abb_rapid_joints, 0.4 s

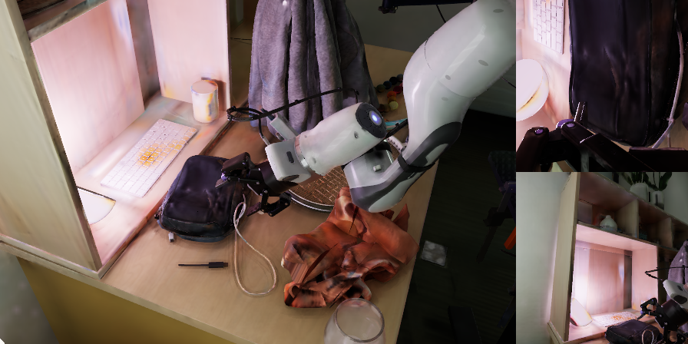R joints 27 53 -31 -112 -15 207 -51, 751 2 74, 73 -9 -68, -68 7 -73, 86. Camera 648 722 761, 5 -76 -65, -100 -7 0
MoveAbsJ [26.6,52.8,-31.4,-111.9,-15.3,207.0,-51.3], vmax, fine, tool0;
g_MoveTo 86.4;

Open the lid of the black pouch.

MoveAbsJ [23.8,57.3,-29.9,-105.5,-15.0,205.9,-50.4], vmax, fine, tool0;
